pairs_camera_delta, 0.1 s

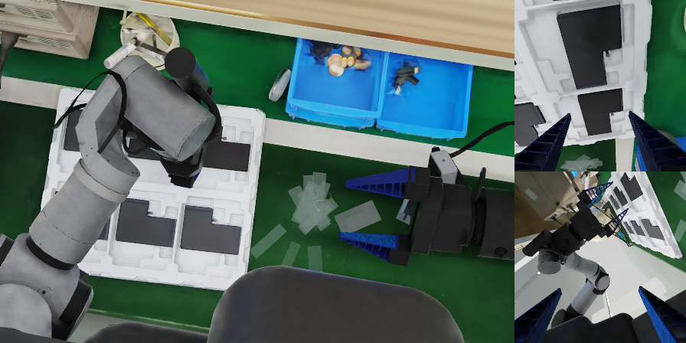R 120 50 959, -98 -15 13, -1 67 74, 103. L -84 -42 1114, 6 10 99, 21 -97 9, 78. Camera 1137, 0 -15 -99

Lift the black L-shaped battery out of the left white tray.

R: position x=-3 y=+0 z=-1 rotation rx=-1.1 ry=-2.1 rz=+0.3 | L: position x=+3 y=-1 z=+1 rotation rx=-0.8 ry=-1.0 rz=-1.4 grip=-1
